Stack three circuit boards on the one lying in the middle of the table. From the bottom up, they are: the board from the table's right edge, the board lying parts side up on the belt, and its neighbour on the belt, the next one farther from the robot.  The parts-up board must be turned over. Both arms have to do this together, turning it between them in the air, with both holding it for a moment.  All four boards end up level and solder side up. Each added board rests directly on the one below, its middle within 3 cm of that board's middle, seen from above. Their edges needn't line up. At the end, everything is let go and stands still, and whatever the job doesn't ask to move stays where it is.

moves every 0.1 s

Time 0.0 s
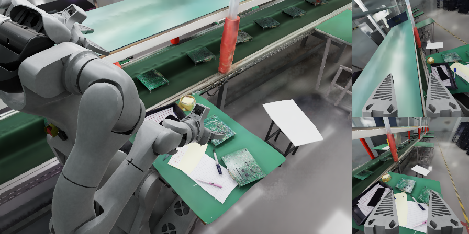C547 R531693417543564564583500444119e435646308 L421642490543565563558534426119e303577426

R500500500500500500460 L500500500500500500460
R500500500500500500460 L500500500500500500460
R500500500500500500460 L500500500500500500477
R500500500500500500460
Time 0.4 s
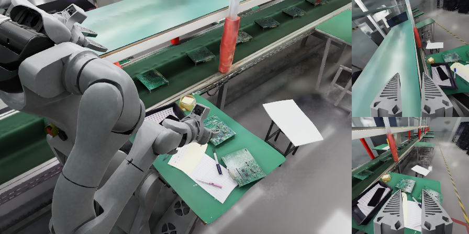C547 R531693417543564564583500444067e435646308 L421642490543565563558534426076e303577426

R500500500500500500466
R500500500500500500488
hold
hold
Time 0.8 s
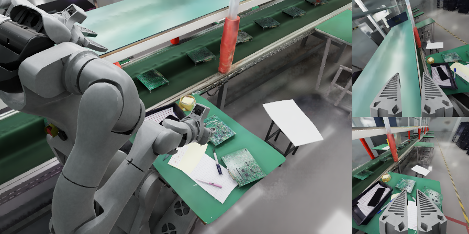C547 R531693417543564564583500444031e435646308 L421642490543565563558534426076e303577426

hold
hold
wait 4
R501504500e501500500
R503514499497500499500e504502500
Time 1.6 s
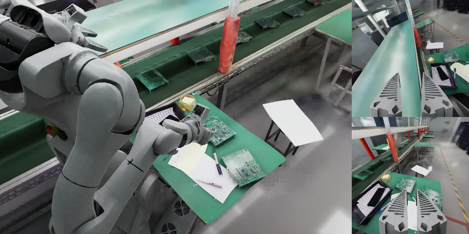C547 R531694417543564564583500444031e436646308 L421642490543565563558534426076e303577426

R506529497493500497500e508504500
R509542496490500495500e512506500
R511552495488499493500e515507499
R512558493485498491500e519509499
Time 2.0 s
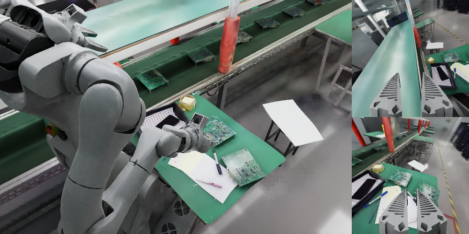C547 R534712414548570553582485445031e440648308 L421642490543565563558534426076e303577426

R513561490483496488500e522510500
R516559488482494485500e524509499
R517556486481492482500e526509499
R519548486480490479500e527509500
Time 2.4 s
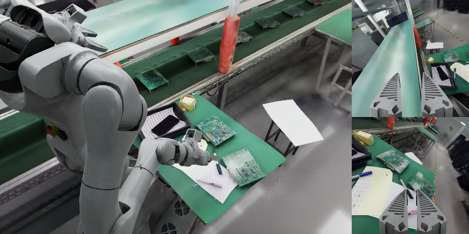C547 R540736408560570539580454460031e449651307 L421642490543565563558534426077e303577426

R520540486481487477500e528508500
R522530488482485476500e528506499
R521522490484484476500e527505499
R520514493486484476500e526504500
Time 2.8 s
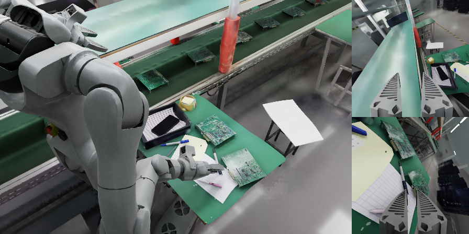C547 R547748403573556538564424490031e459653306 L421642490543565563558534426077e303577426

R517508495488484478500e524503500
R515504497489485480500e522502500
R512502499492486484500e518501500
R509500501495489488500e513500500
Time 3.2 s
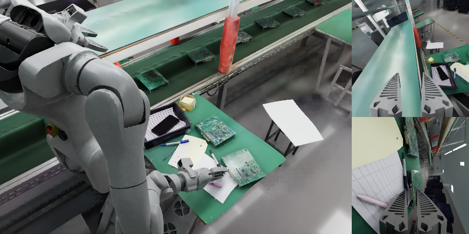C547 R552749402578543546542410512031e466653306 L421642490543565563558534426077e303577426

R504500501497494493500e508500500
R502499501498497497500e504500501
R502498501
R501500500
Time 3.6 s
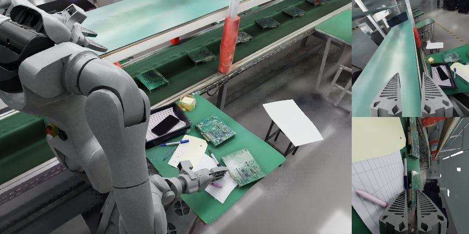C547 R552749402577540549538409516031e468653306 L421642490543565563558534426077e303577426

hold
hold
R503499494
R506499489
R506499486
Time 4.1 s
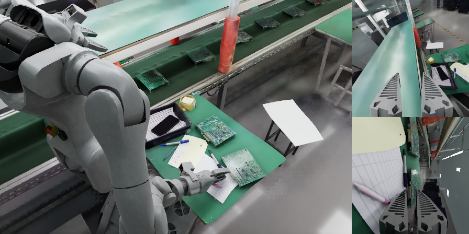C547 R554749399578540548537409516031e468653305 L421642490543565563558534426077e303577426

R504499488
R505504495
R508508501
R511510504
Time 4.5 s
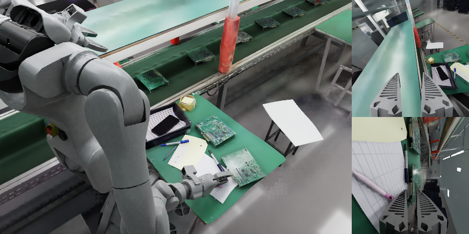C547 R556751397578540549537409517031e470652304 L421642490543565563558534426077e303577426

R508507505
R504505503
R501504501
R504504502
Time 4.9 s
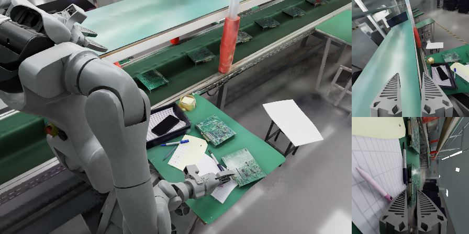C547 R559751399578539549536408516031e471653306 L421642490543565563558534426077e303577426

R508504504
R511504504
R512504503
R512504503
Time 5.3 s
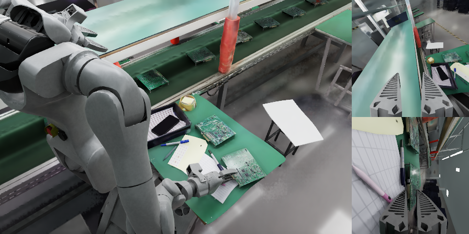C547 R562751401578539549536408516031e472654307 L421642490543565563558534426077e303577426

R512504503
R500500500500500500500
R500500500
R501502501
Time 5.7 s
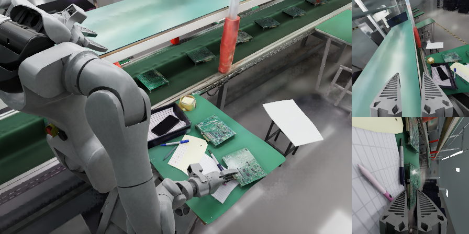C547 R563751400578539549536408517031e473654307 L421642490543565563558534426077e303577426

R500500502
R499500502
R499500502
R501498503499499503469
R502496504498499505469
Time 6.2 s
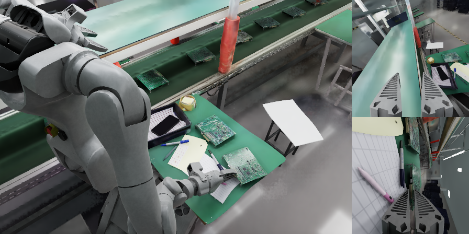C547 R562751402577541549538409517013e473654307 L421642490543565563558534426077e303577426

R506489501497499504488
R507487499497500504489
R508486500498500504489
R508486500498500503489
